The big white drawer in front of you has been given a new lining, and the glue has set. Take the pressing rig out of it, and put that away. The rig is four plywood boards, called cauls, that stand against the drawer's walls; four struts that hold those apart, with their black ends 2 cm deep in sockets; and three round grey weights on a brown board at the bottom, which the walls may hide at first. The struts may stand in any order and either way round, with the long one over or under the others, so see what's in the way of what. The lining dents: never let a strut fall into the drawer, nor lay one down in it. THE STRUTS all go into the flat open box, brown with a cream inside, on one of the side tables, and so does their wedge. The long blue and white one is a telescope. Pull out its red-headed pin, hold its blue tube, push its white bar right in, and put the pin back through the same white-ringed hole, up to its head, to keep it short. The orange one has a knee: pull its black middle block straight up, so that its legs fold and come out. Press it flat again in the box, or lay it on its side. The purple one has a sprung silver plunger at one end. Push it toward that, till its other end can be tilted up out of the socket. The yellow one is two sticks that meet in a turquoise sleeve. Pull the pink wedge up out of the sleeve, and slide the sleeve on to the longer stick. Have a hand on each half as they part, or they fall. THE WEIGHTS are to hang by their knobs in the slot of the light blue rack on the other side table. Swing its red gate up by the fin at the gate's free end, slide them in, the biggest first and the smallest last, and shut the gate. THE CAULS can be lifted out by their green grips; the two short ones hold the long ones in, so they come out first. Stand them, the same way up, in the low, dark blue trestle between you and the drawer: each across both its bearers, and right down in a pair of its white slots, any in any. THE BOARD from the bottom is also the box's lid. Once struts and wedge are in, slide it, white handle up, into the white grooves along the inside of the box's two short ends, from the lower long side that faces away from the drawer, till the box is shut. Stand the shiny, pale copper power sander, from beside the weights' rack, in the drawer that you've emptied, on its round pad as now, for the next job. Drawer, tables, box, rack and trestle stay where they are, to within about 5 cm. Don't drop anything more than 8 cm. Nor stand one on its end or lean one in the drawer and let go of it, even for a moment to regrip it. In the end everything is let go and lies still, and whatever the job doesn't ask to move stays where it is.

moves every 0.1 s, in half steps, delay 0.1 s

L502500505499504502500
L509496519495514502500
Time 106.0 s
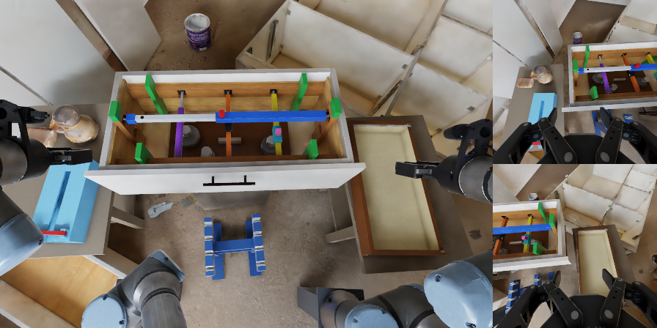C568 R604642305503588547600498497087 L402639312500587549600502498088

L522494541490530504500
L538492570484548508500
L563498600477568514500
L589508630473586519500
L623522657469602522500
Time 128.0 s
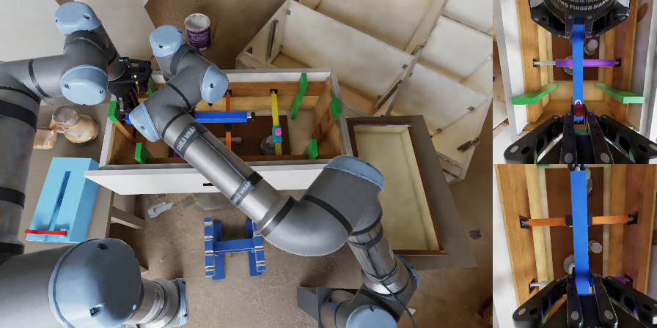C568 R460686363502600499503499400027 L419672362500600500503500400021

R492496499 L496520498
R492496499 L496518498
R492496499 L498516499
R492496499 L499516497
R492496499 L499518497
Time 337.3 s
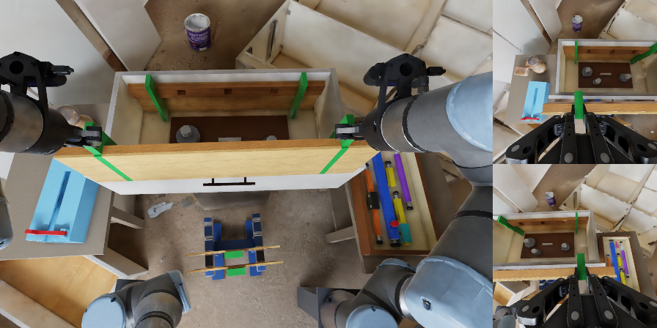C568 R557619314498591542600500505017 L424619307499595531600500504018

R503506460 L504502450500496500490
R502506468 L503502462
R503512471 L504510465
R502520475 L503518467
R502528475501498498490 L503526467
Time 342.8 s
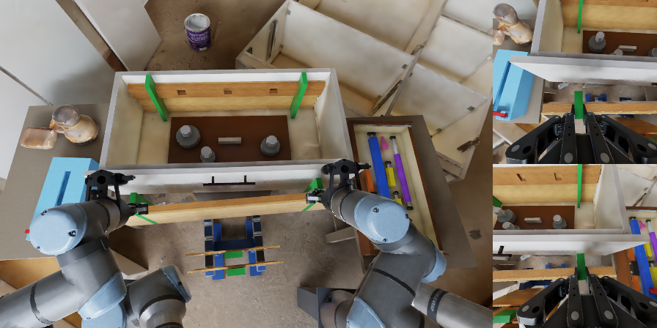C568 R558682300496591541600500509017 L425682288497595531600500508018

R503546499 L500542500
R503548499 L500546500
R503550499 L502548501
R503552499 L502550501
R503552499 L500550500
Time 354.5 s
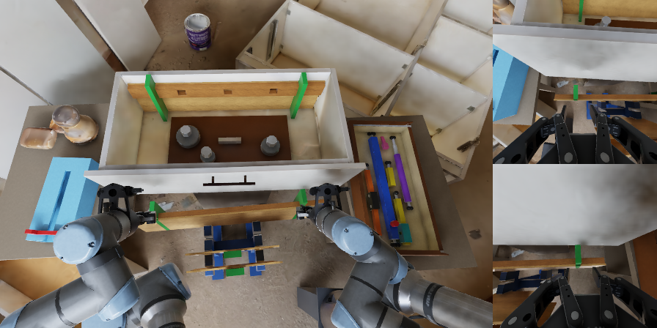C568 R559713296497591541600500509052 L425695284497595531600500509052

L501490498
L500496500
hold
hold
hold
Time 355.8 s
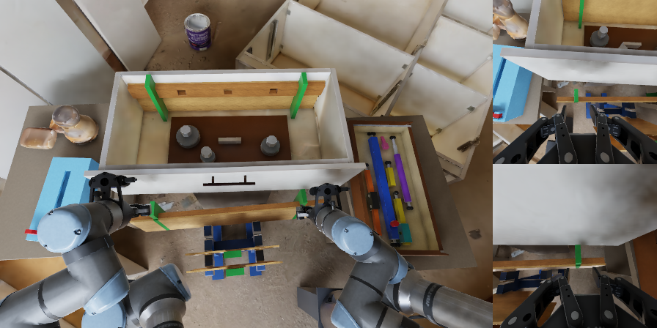C568 R559713296497591541600500509052 L424685289498596529600500509052

L463362653490502498500
L461364683488504497500
L460374711488504497500
L462392738487504499500
L473426690490502498500
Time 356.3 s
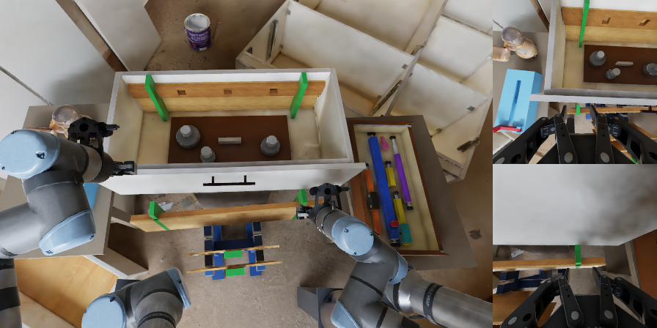C568 R559713296497591541600500509052 L418665312499597524600499507052

L479446703489502500500
L486466717489502500500
L493484742489504500500
L501506760489504500500
L503514702491504501500
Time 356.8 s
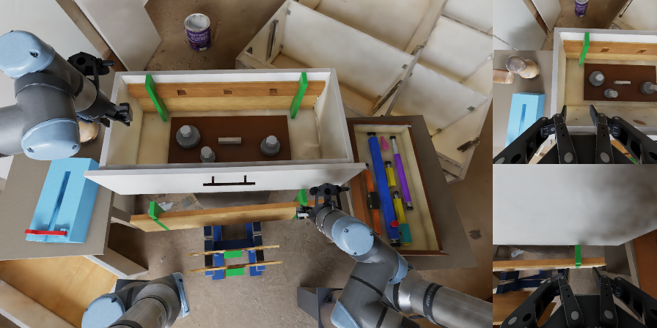C568 R559714296497591541600500509052 L415656341500598519600499506052

L511532699491502501500
L518548691491502501500
L524562692491502501500
L529572685491502501500
L531574665493502501500
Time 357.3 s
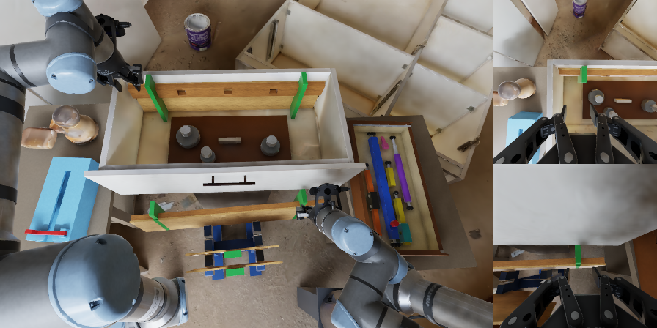C568 R559714296497591541600500509052 L417661376500599514600499504052

L528568635493502501500
L524554599
L516536561
L510522534
L506512518
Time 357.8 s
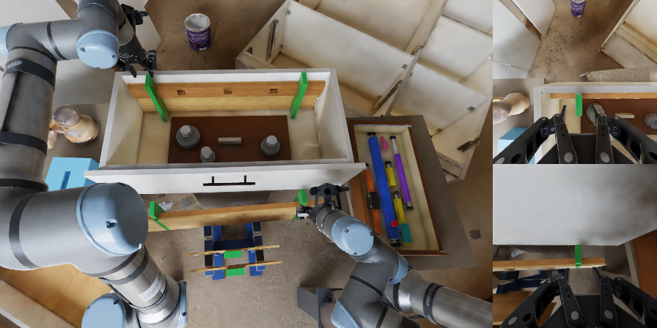C568 R559714296497591541600500509052 L420670395500599511600500503052

L503506508
L503504503
hold
hold
hold
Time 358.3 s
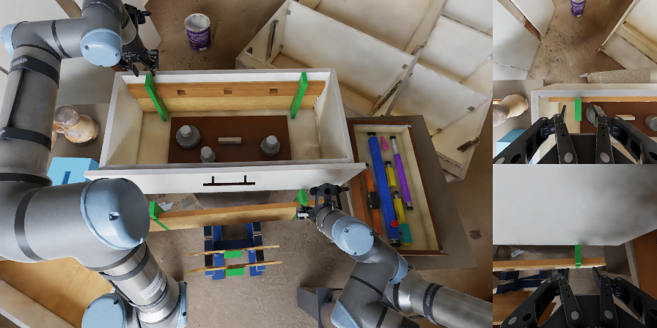C568 R559714296497591541600500509052 L421671397500599510600500503052

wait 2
R493482506
R481440520
R466378536496500498500
R457318551
R457278556493502497500
R468272552493502497500
R479306539494502498500
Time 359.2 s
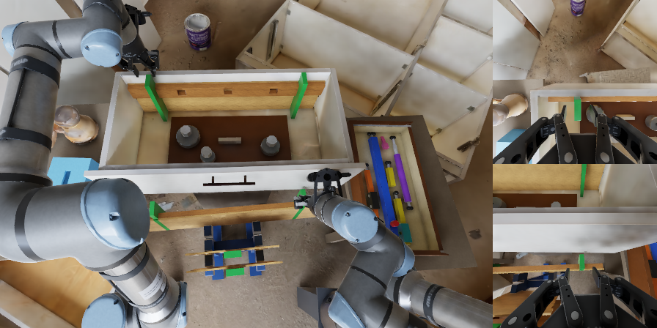C568 R555698300497592540600499509052 L421671397500599510600500503052

R489362526
R496416514
R499454508
R500478504
R499490502
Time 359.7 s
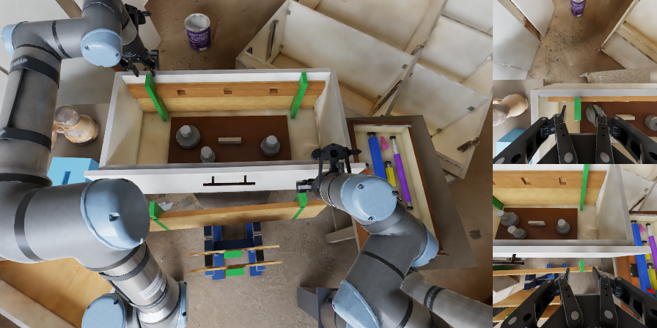C568 R552675305498593537600499508052 L421671397500599510600500503052

R500496500
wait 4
R498498504
R492488514498500499500
R485472531496500498500
R476456553494502498500
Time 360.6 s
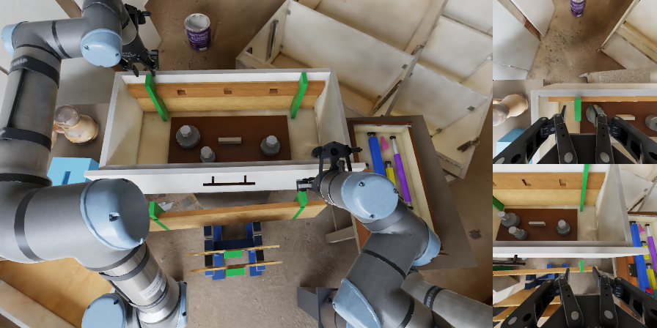C568 R552673305498593537600499508052 L421671397500599510600500503052

R465442579491502496500
R459432604489502495500
R454426632487502495500
R452426658485502494500
R455434683484502496500
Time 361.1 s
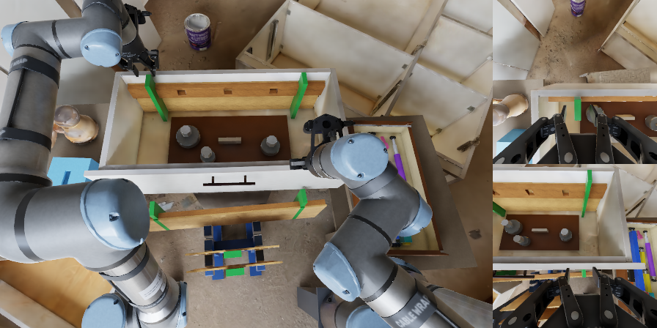C568 R547666316500594533600497507052 L421671397500599510600500503052

R461446705482504497500
R473462723481504499500
R486482737481504499500
R503502744482504501500
R520522744482504501500
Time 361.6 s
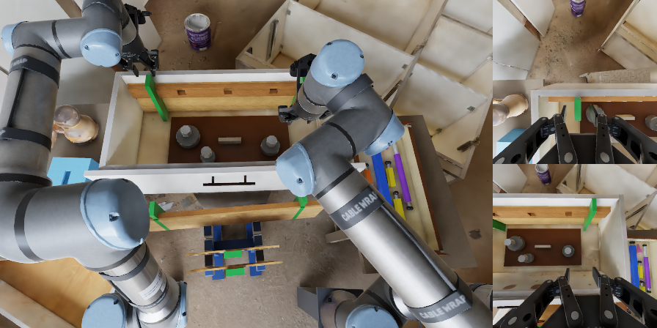C568 R541656348503597524600496506052 L421671397500599511600500503052

R538540737483504504500
R553554723485502505500
R563566704485502505500
R567570679488502504500
R565568650490502504500
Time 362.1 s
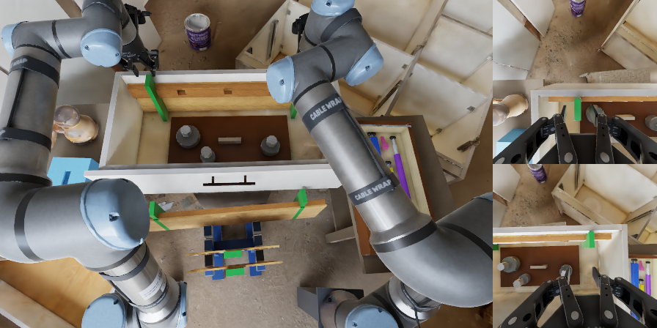C568 R546662383501599516600498504052 L421671397500599510600500503052

R559560620492502503500
R547548586495502502500
R532532554
R519520532
R510512517
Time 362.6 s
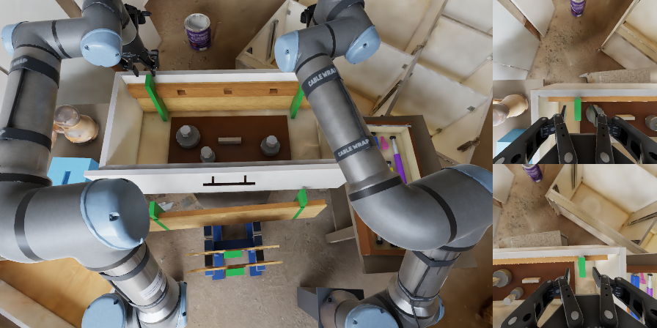C568 R554669400500599512600500503052 L421671397500599510600500503052

R505506509
R503504503
hold
hold
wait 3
R499512502500500500490 L500512500500500500490
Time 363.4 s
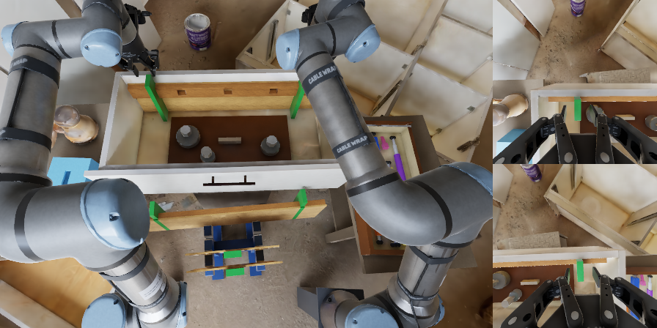C568 R555671401500599511600500503052 L421671397500599510600500503052

R499524502500500500490 L499524502500500500490
R498534504500500500490 L499534502500500500490
R498536504 L499536502
R500538504 L501536503
R500536504 L501536503
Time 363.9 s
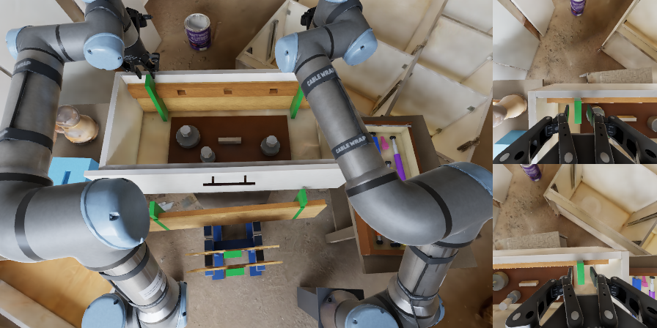C568 R555673401500599511600500503042 L421674397500599510600500503042

R500534504 L501534503
R500532504 L501534503
R500530504 L501530503
R501526503 L501526503
R499518502500498500460 L500518500500500500460
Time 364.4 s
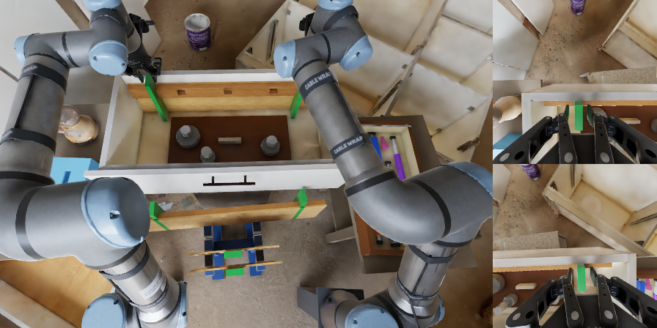C568 R555679402500599511600500503042 L421679397500599510600500503042

R499512502500498500460 L500512500500500500460
R500506500500500500460 L500508500500500500460
L500504500
R500502500500500500473 L500502500500500500471
R500502500500500500483 L500502500500500500483
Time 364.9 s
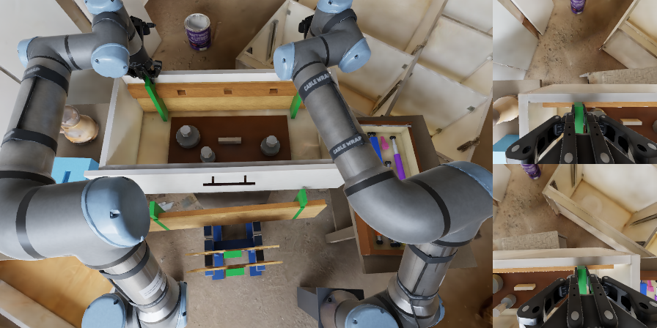C568 R555680402500599511600500504017 L421681397500599510600500503018

R500502500500500500483 L500502500500500500483
R500502500500500500483 L500502500500500500483
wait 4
R500490496 L502490496
R500478494 L500478494
R499466491 L501466492
R500456489 L500456489
R499454491 L499454491
R499462493 L500462494
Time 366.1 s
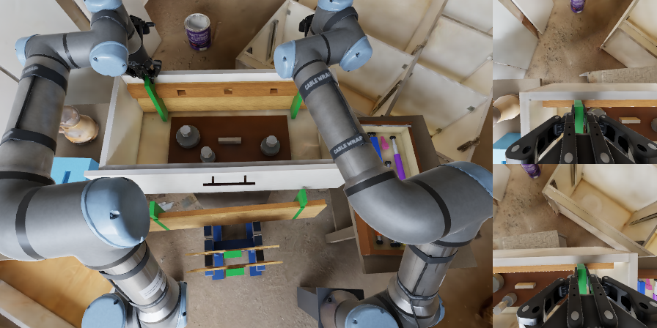C568 R555678401500599511600500504017 L421679397500600510600500503018

R500472496 L500472496
R499480497 L498480499
R498486499 L498484499
R498488499 L499488502
R498490499 L499490502
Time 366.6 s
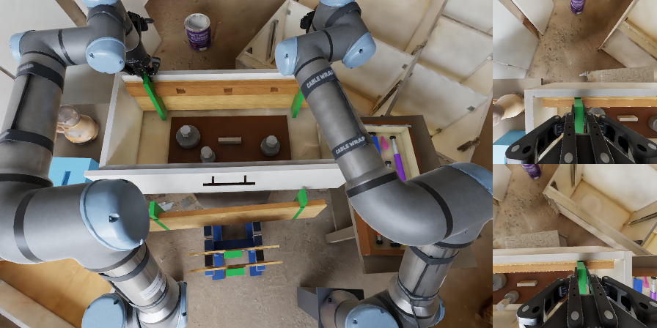C568 R555676401500599511600500504017 L421676396500600510600500503018

R498490499 L499492502
R498492499 L500496500
R498496499
hold
hold
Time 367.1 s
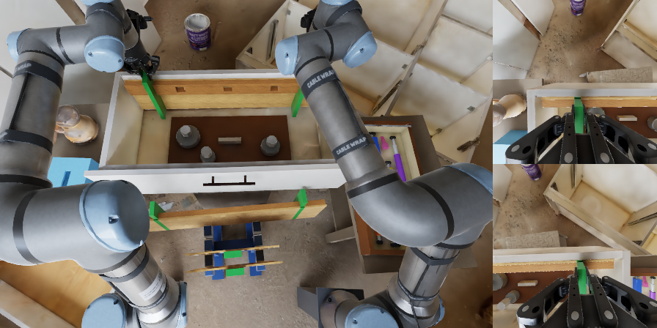C568 R555674401500599511600500504017 L421674396500599511600500503018

L500504500
L500504500
L500504500
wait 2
R501490498 L501490498
R501478498 L502478496
R502466496 L502466496
R500456496 L500456496
R500452494 L500450494
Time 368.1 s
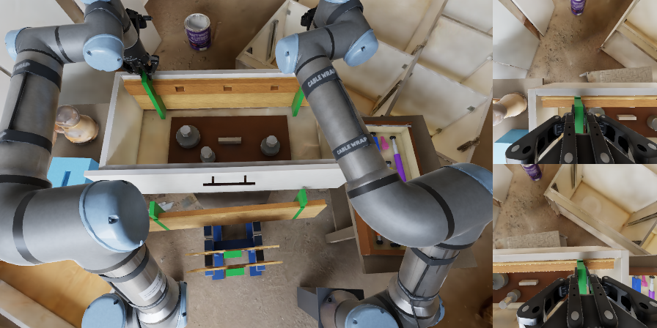C568 R555673401500599511600500504017 L421674396500599510600500503018

R500460494 L500458496
R500460494 L500456494
R500458494 L500454494
R500454494 L502450494
R500450494 L500446494
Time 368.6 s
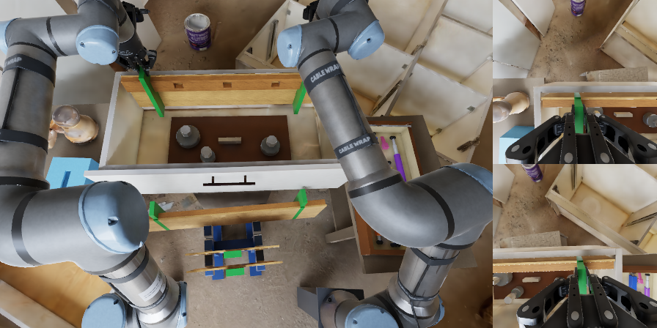C568 R555666400500599511600500504017 L421667395500600510600500503018

R500448494 L500446494
R500460494 L502456496
R501466487 L501462487
R502474479 L502466479
R501474470 L501466470
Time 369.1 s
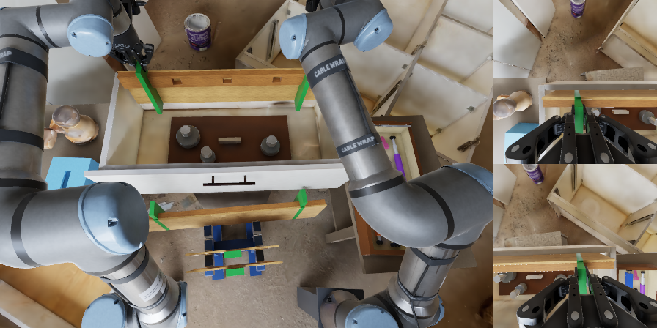C568 R555660399500599512600500504017 L421661394500600510600500503018

R502470464 L502464464
R502472460 L502466460
R502472458 L502468458
R502472458 L502468458
R503478467 L503474467
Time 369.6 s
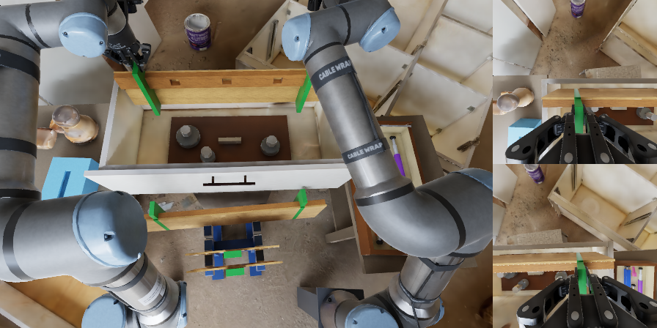C568 R555656394500599512600500504017 L421657389500599510600500503018

R504476465 L503474467
R504476465 L503472467
R503474462 L503472462
R502472460 L503470460
R502472458 L502468460
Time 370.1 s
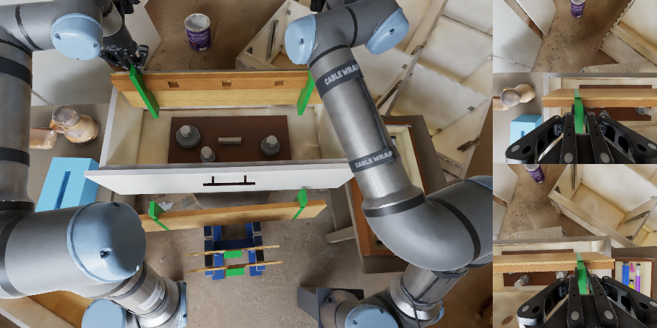C568 R555652388500599512600500504017 L421653384500599510600500503018

R502472458 L502468458
R502472458 L502468458
R503478467 L503474467
R503478467 L503474467
R503476467 L503474467
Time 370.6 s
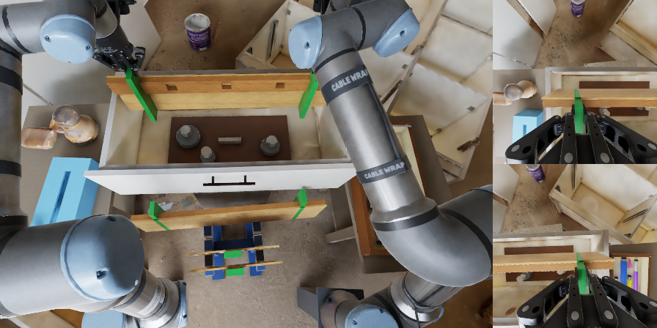C568 R555648383500599512600500504017 L421649378500599510600500503018

R503476462 L502472464
R502474460 L502470460
R502472458 L502468458
R502472458 L502468458
R502472458 L502468458
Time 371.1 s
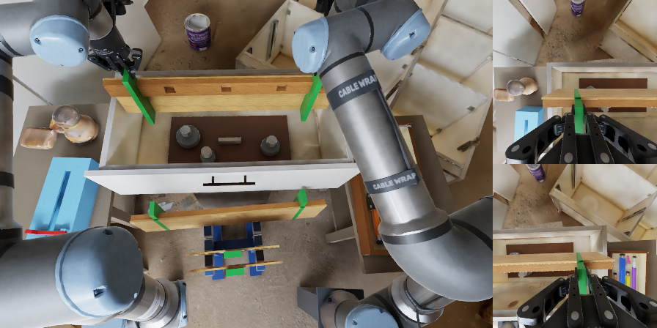C568 R555644377500599512600500504017 L422645372500599510600500503018

R503478467 L503474467
R503478467 L503474467
R504478465 L503474467
R503476462 L503472462
R503474460 L503470460
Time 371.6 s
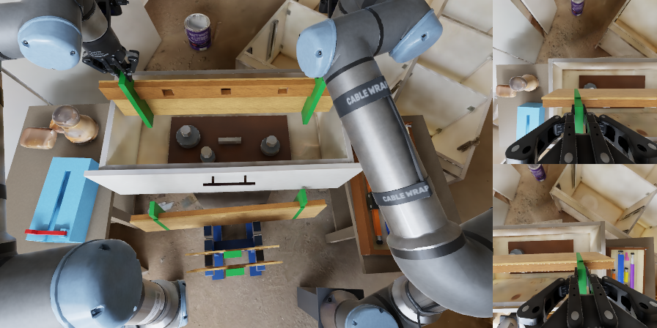C568 R556641372500599512600500504017 L422641367500599510600500503018

R502472458 L502470460
R502472458 L502470458
R502472458 L502470458
R503478467 L503474467
R503478467 L503474467
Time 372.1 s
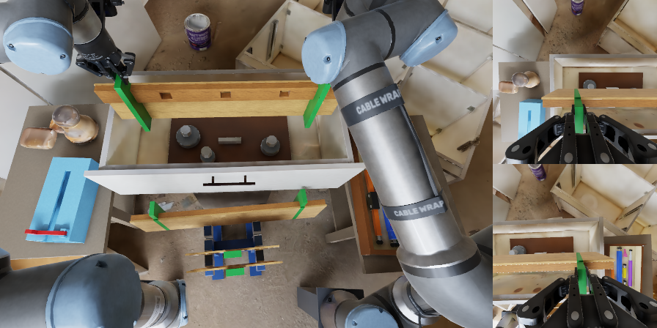C568 R556637367500599512600500504017 L422638362500599510600500503018

R503478467 L503474467
R503476462 L503472462
R503474460 L502470460
R502472458 L502470458
R502472458 L502470458
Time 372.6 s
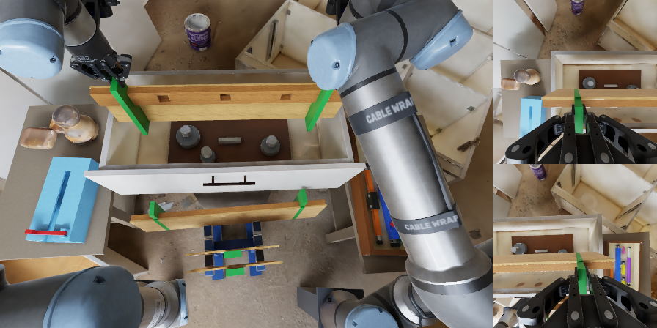C568 R556633361500599512600500504017 L422634356500599510600500503018

R502472458 L502470458
R503478467 L503476467
R503478467 L503476467
R503478467 L503474467
R503476462 L502472464
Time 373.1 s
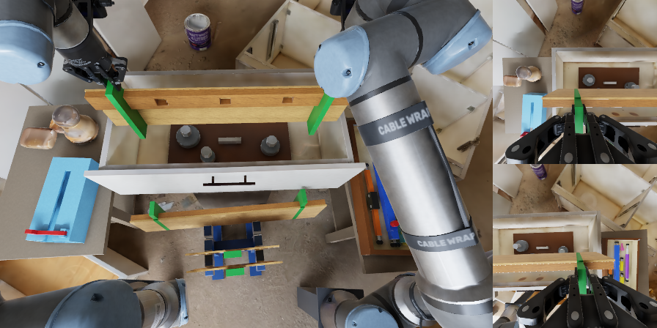C568 R556629355500599512600500504017 L423630351500599510600500503018

R503474460 L502470460
R502472460 L502470460
R502472458 L502468458
R502472458 L502468458
R503478467 L503474467
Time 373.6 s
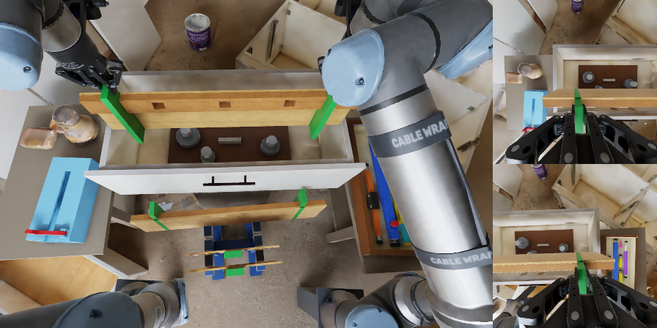C568 R556625350500599512600500504017 L423626345500599510600500503018

R504480465 L502476464
R502484464 L502478464
R502484460 L502480460
R503484456 L503482456
R504484454 L504482454
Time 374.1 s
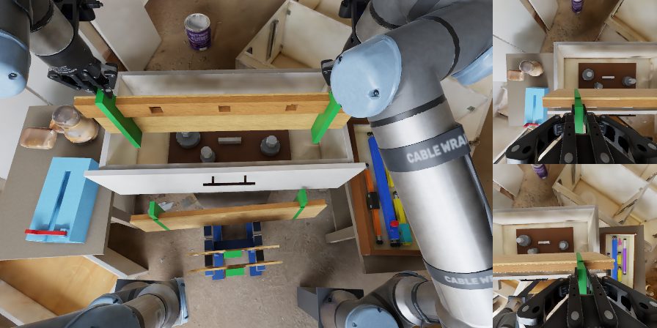C568 R556622345499599512600500504017 L423623340500599510600500503018

R505484452 L503482451
R503484451 L503482451
R503486451 L503482451
R504490454 L503486451
R503494456 L503490451
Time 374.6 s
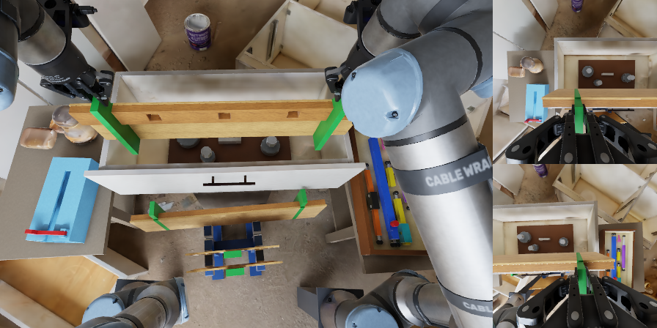C568 R557620337500599512600500504017 L423620333500599510600500503018

R505496457 L505492450500498500490
R505498457498498499490 L505494450
R505500457 L506496448
R505500457 L504498448
R504502458 L504498448
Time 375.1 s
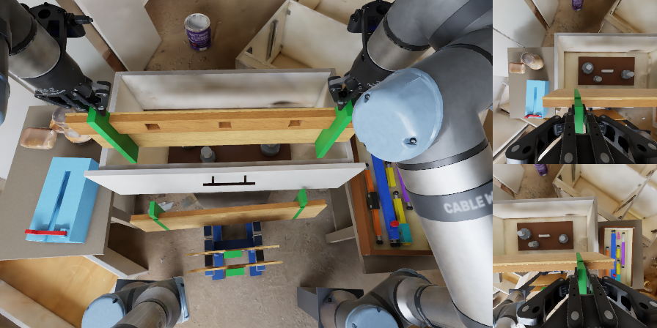C568 R557619331500599512600500504017 L424619325500599510600500504018

R502502458 L504498450500498500490
R502502458 L504498450
R505502457500498500490 L504498450
R505500457 L504498448
R505500457 L504498448500498500490
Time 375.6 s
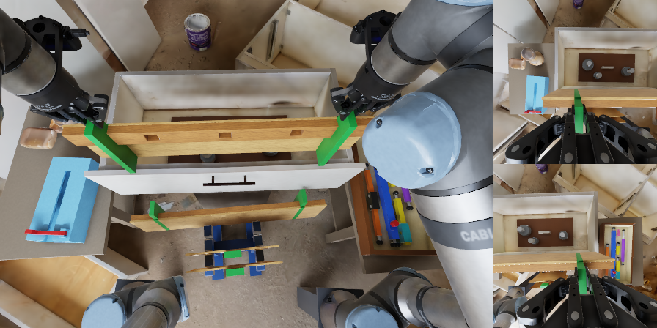C568 R558619324499599511600500505017 L424619318499599510600500505018

R504500458 L504498448
R504500458 L504498450
R504502458498498499490 L504500450
R504502458 L504500450500498500490
R505502457 L504500450
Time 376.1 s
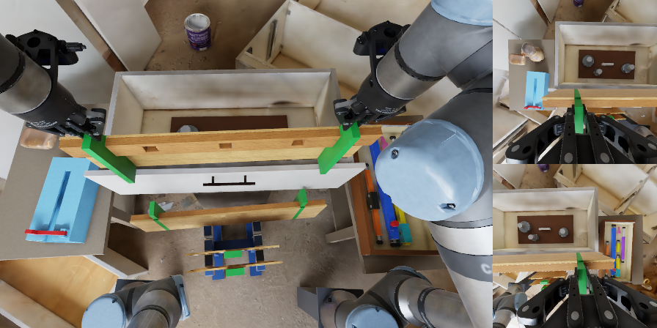C568 R558619319499599511600500506017 L425619311499599510600500506018

R505502457 L504498450
R505504457 L504502450
R505506457 L505504450500498500490
R505510457500498500490 L505506450
R505512457 L505508450
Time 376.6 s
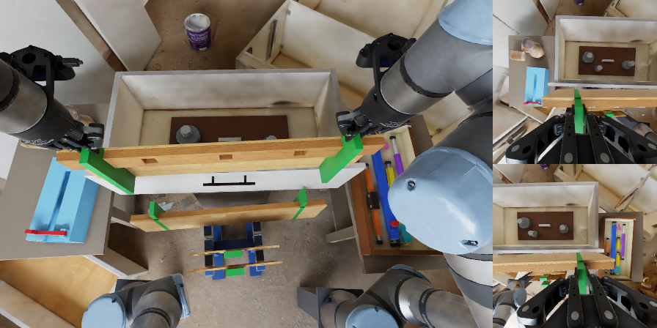C568 R559619312499599511600500507017 L425619303499599510600500506018

R503512462 L503508456
R503512462 L503510456
R503512462 L503510456
R503512460 L504510454500498500490
R503512460 L503510451
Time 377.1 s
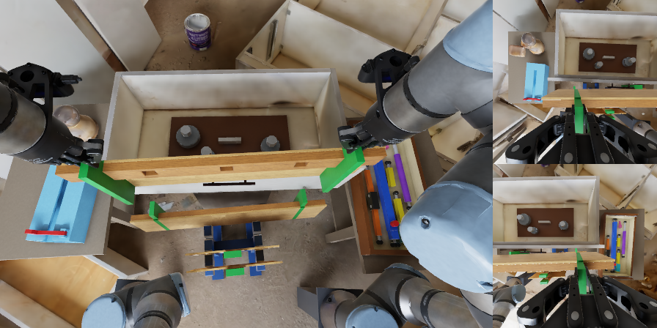C568 R559621306499599511600501507017 L426621296499599510600500507018

R504510465 L503510456
R503518467 L503516460
R502524468 L504524465
R503532471 L503530467
R503536471501498498490 L502534468
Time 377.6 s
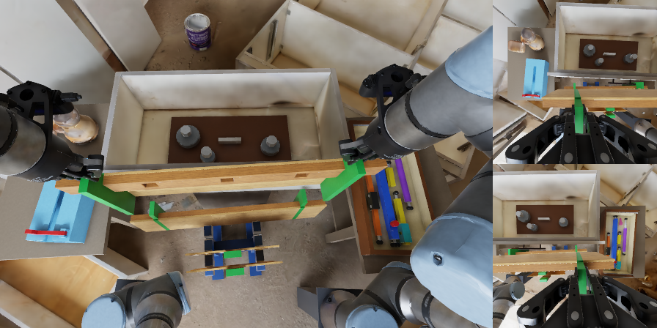C568 R559623300499599511600501507017 L426623290499599510600500508018

R503538473 L502536468
R503538473 L502538468
R501534477 L503532473
R501534477 L502532475
R502534475 L502532475
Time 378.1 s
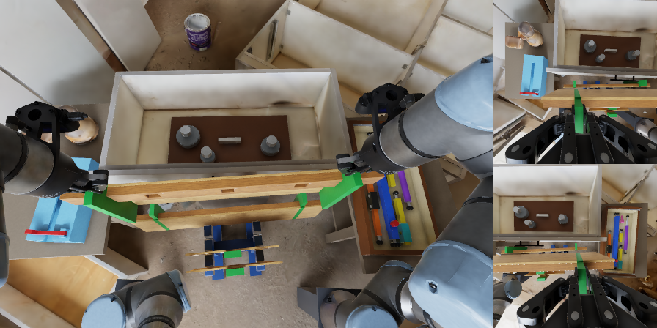C568 R560628296499599511600500508017 L426628285499599510600500508018

R502536475 L503534473
R503538473 L501536470
R503540473 L502538468
R503540473 L502538468
R501534477 L503532473
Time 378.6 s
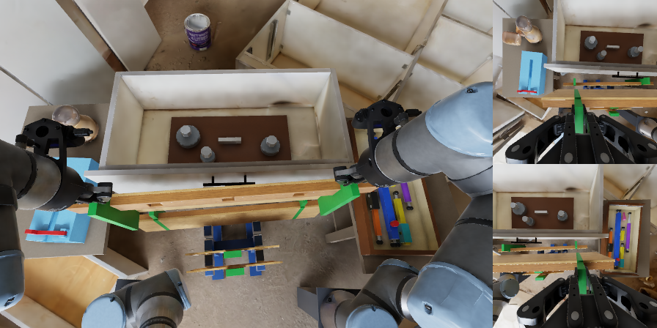C568 R560633292499599511600500508017 L426633282499599510600500508018

R501534477 L502532475
R501534477 L503532473
R502536475 L503534473
R503538473 L501536470500498500490
R503540473 L501538470
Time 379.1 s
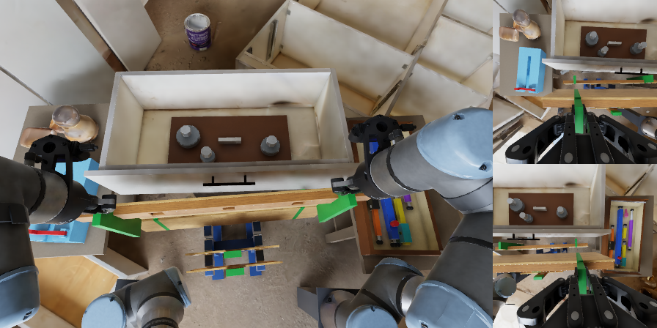C568 R560639288499599511600500508017 L427639277499599510600500508018

R503540473 L502538468
R503534477 L502534475
R503534477 L503534473
R501536477 L503534473
R502536475 L503534473
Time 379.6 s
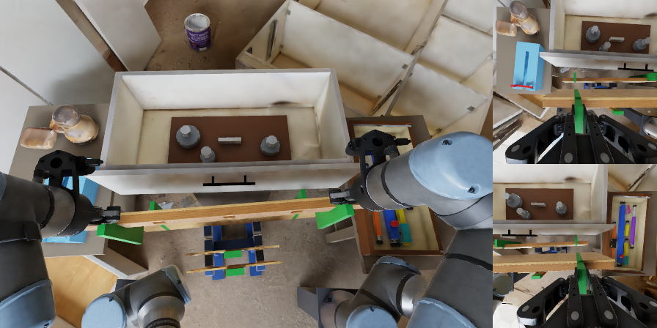C568 R560644284499599511600500509017 L427644273499600510600500509018

R503538473 L501536470
R503540473 L501536470
R503540473 L501538470
R501534477 L503532473
R502538484 L501536481
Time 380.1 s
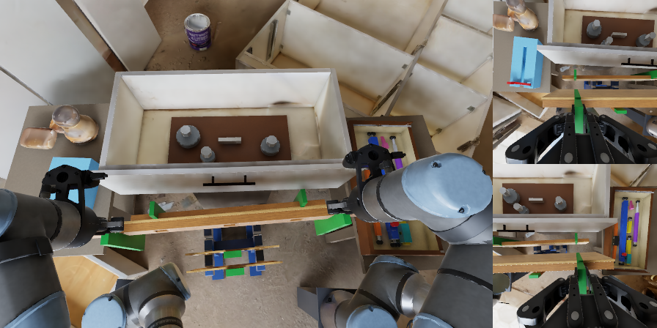C568 R560649280499599511600500508017 L427649269499599510600500509018

R502540490 L501538487
R502544494 L500544494
R501546498 L502546496
R502548501 L501548498
R502550501 L500548500
